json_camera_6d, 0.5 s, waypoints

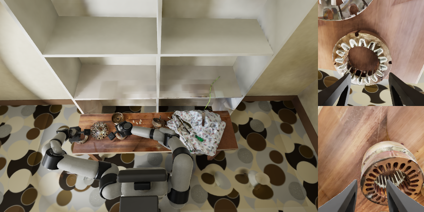R -265 206 1348, -11 51 85, -64 -69 33, 38. L -584 227 1329, -2 40 92, 13 91 -39, 49. Camera 1342, 1 -51 -86
{"right": {"position": [-0.265, 0.206, 1.348], "rotation": [-0.756, 0.513, -0.407, -0.644, -0.692, 0.325], "gripper": 0.038}, "left": {"position": [-0.584, 0.227, 1.329], "rotation": [0.991, -0.113, 0.072, 0.133, 0.910, -0.393], "gripper": 0.049}}

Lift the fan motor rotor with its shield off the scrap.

{"right": {"position": [-0.198, 0.172, 1.307], "rotation": [-0.776, 0.411, -0.478, -0.569, -0.782, 0.252], "gripper": 0.039}, "left": {"position": [-0.517, 0.128, 1.293], "rotation": [0.931, -0.360, -0.069, 0.319, 0.888, -0.331], "gripper": 0.051}}
